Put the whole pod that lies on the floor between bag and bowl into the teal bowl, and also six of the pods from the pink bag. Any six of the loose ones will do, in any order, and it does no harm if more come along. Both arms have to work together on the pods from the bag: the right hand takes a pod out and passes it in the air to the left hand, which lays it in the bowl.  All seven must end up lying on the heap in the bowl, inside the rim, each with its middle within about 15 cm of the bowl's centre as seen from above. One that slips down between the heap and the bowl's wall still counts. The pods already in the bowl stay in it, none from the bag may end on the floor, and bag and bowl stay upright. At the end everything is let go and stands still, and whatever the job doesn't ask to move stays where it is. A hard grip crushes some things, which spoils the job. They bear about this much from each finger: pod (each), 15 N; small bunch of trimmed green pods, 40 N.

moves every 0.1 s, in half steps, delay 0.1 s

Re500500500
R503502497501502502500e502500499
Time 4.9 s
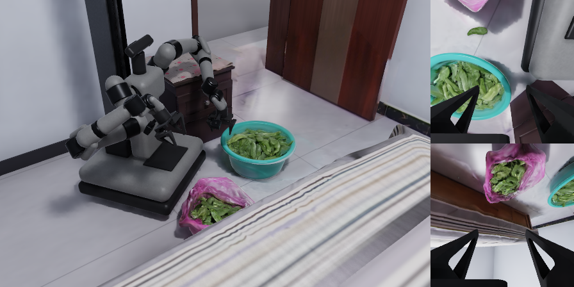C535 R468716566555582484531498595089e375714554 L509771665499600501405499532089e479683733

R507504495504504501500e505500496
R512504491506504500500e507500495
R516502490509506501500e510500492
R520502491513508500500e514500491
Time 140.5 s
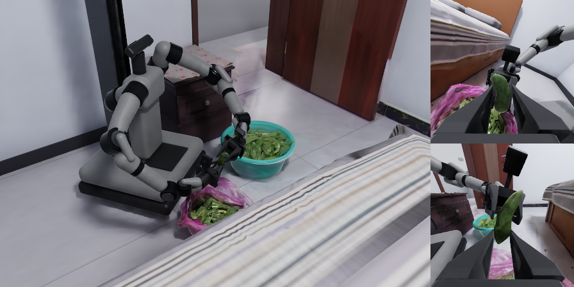C535 R508752577562491578579509439029e411702544 L507743572441510420423465553034e500702687

L500500500500500500495
L500500500500500500495
L500500500500500500495
L500500500500500500495
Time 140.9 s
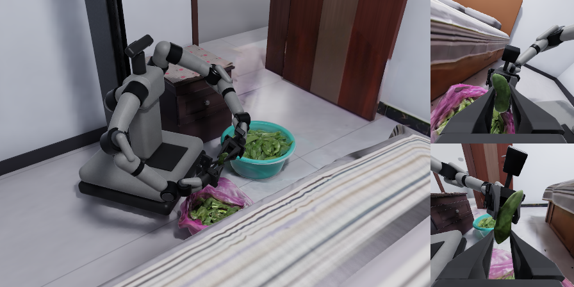C535 R508752577562491578579509439029e411702544 L507743572441510420423465553028e500702687

L500500500500500500495
L500500500500500500495
L500500500500500500508
hold
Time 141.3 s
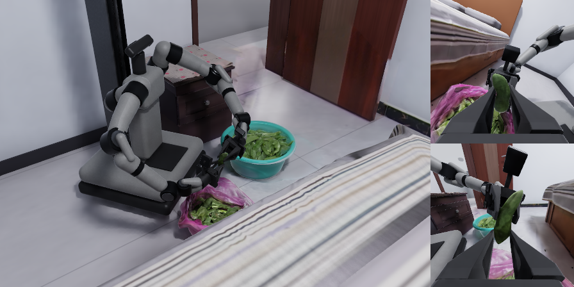C535 R508752577562491578579509439029e411702544 L507743572441510420423465553026e500702687

hold
hold
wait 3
R500500500500500500515
R499500498500500500515 L502498499
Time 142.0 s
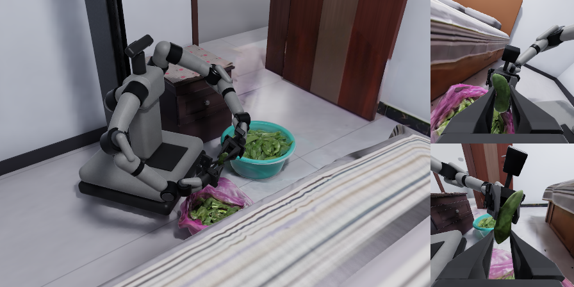C535 R508752577562491578579509439031e411702544 L507743572441510420423465553026e500702687

R497500497500500500510
R496500495
R478502470494500502500 L517496524
R460504444490500502500 L535494549
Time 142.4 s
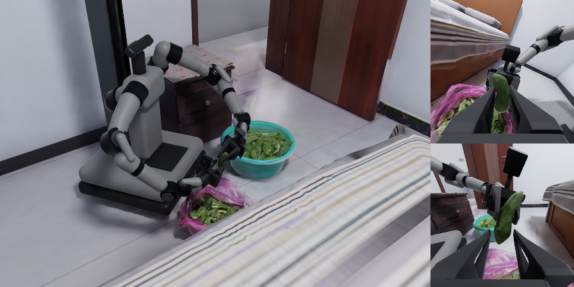C535 R508751577561491579579509440043e411701544 L507743572440510420423465553026e500702688

R463498422466502506500 L554502584508498493500
R476490422443502508500 L566510606516496486500
R491478429435500509500 L556518618524496478500
R499472434439500508500 L544528620529498474500
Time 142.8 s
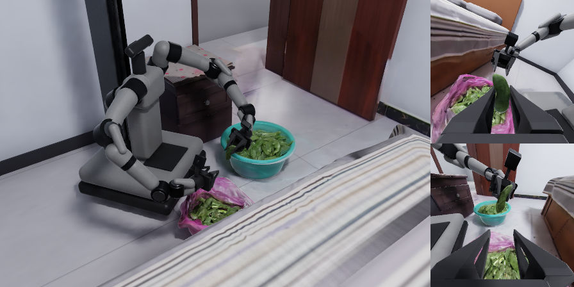C535 R501751565559515580581496441043e406692544 L516743587442519421420467551026e499696696

R497482452455500506500 L540530622533498473500
R499490468470500505500 L545526622532498471500
R500500483484502504500 L545526622530500472500
R502500493 L544528620529500474500
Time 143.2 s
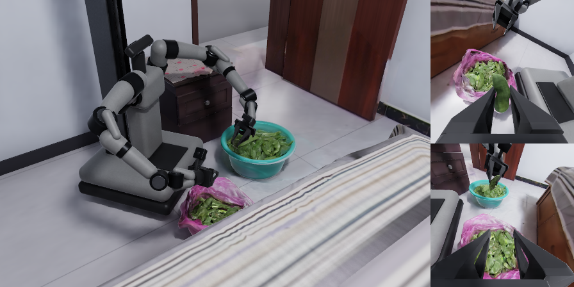C535 R500747557556538573582483446043e403682545 L522749608447543427415471544026e496686706

R502502495 L541530619529498474500
R501504496 L539532618529498474500
R502504495 L543534616529498474500
R502504495 L546538613527498475500e480490533
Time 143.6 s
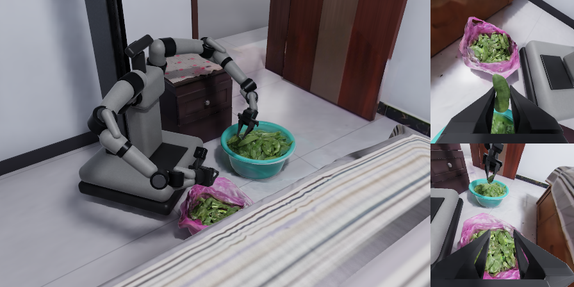C535 R500747557556540573583483446043e403681545 L530757631457566439411478539026e491679713

R501502496 L548540612527498475500e483496530
L548544614526498478500
L545550611526498478500
L546552613526498478500
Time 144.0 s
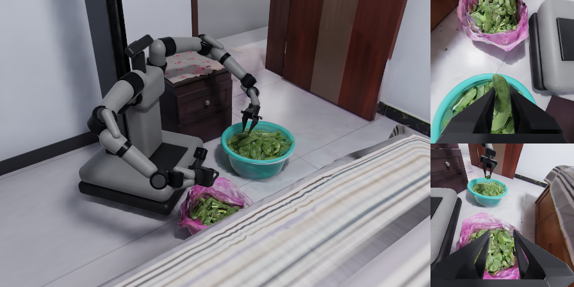C535 R501747556557540572582482445043e403681545 L540766656471585456408487536026e488677719

L544550614526498478500
L544548614526498478500
L539546605525498480500
L536544598524498483500
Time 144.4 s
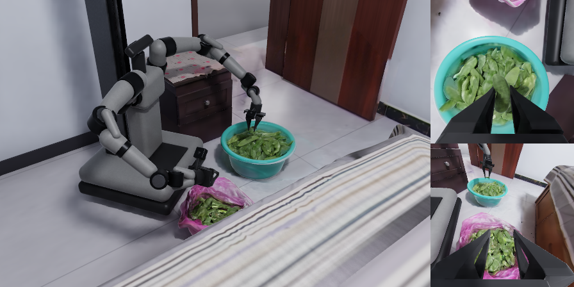C535 R501747556557540572582482445043e403681545 L549776677485595473406495535026e487678720

L529532573517500487500
L519522551512500491500
L509510524504500494500
L503504509e497506510
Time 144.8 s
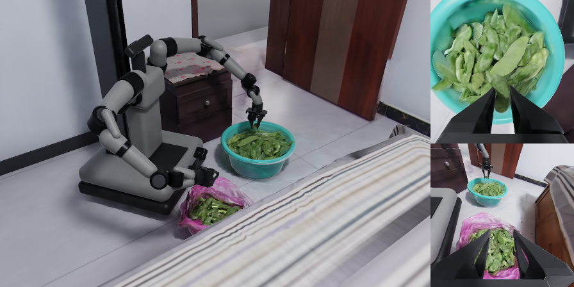C535 R501747556557540572582482445043e403681545 L554782691493598483406499534026e487680721

L502502506
L498502505
L499500509
L501500508
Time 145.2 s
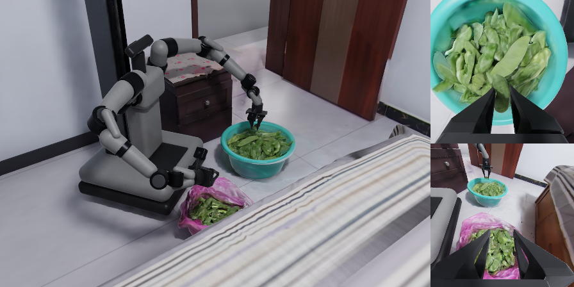C535 R501747556557540572582482445043e403681545 L554782690494598483406500535026e487681721

L501498504
hold
hold
hold
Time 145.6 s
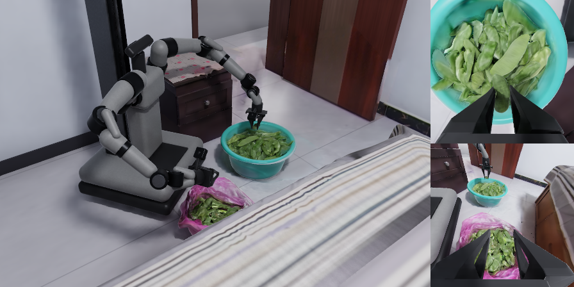C535 R501747556557540572582482445043e403681545 L554782691494598483406500534026e487681721

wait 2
L500520500
L502540499
L500550500
L498548494
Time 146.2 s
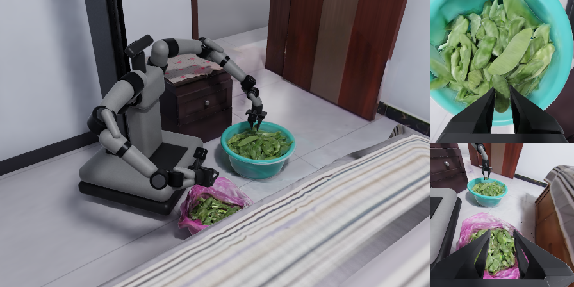C535 R501747556557540572582482445043e403681545 L554787693494599484406499533026e488683721

L500530487
L503518490
L504512492
L504510494
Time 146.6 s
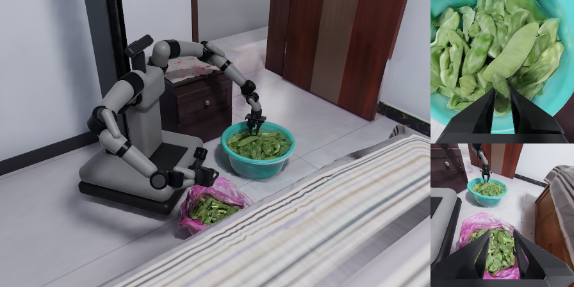C535 R501747556557540572582482445043e403681545 L553792693493599484406499533026e489686720

L502506493499502498516
L504502492499502498516
L504500492497502499510
L502502493
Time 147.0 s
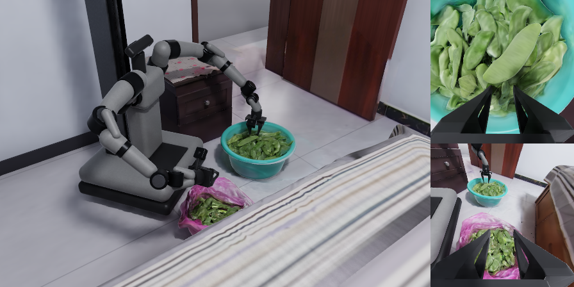C535 R501747556557540572582482445043e403681545 L554793693494599484406499533040e489687720

L502502493
L501500496
hold
hold
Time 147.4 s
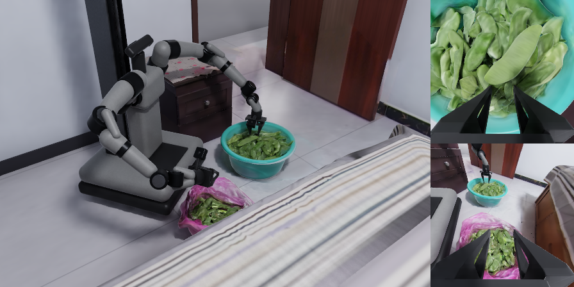C535 R501747556557540572582482445043e403681545 L554793692494599484406500534041e489687720

hold
hold
L500496500
L500472500
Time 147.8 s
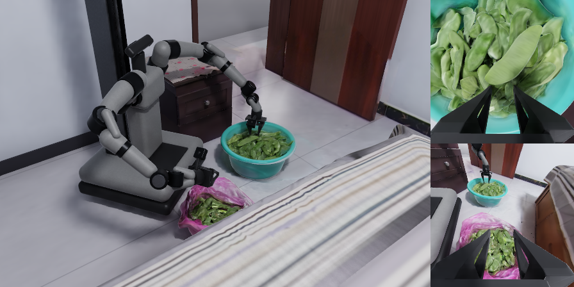C535 R501747556557540572582482445043e403681545 L554793692494598484406500534041e489687720

L499448498
L493424494
L491414503
L484412504
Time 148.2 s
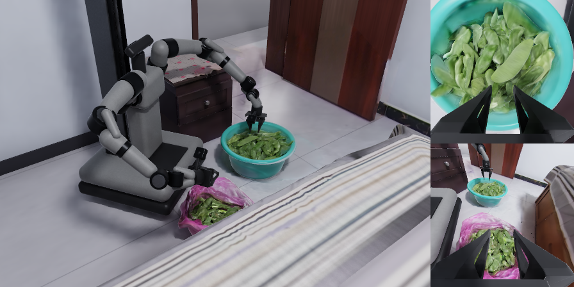C535 R501747556557540572582482445043e403681545 L553783689494598482407501536041e487681721

L482410498
L485428499
L488446502
L489474506
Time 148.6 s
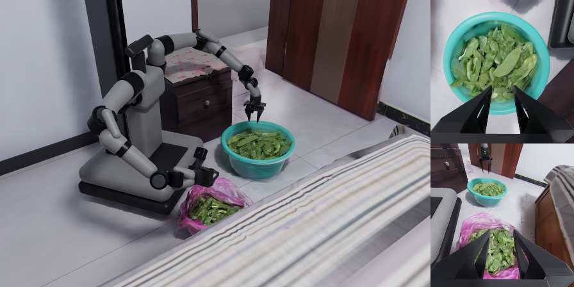C535 R501747556557540572582482445043e403681545 L551768687495598482407502536041e481672724

L492492507
L495500508
L493502509
L493500509
L493500509
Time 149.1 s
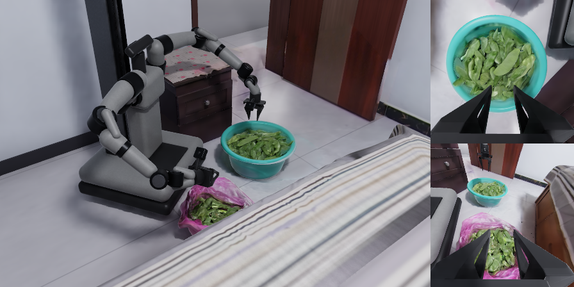C535 R501747556557540572582482445043e403681545 L550766687495598483407502536041e480670725

L496500506
hold
hold
hold
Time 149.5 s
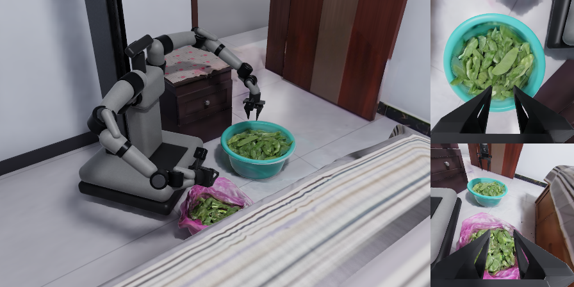C535 R501747556557540572582482445043e403681545 L550766687494598483406501535041e480670725

hold
hold
hold
hold
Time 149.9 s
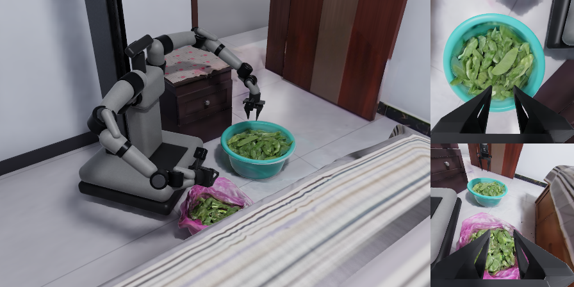C535 R501747556557540572582482445043e403681545 L550766687494598483406501535041e480670725

hold
hold
hold
hold
